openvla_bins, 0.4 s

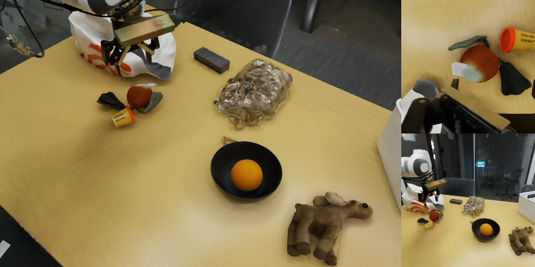R -181 -177 928, -4 64 77, -84 40 -37, 88. Camera 735, 1 -66 -75

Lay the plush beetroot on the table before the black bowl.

122 123 132 129 124 125 255
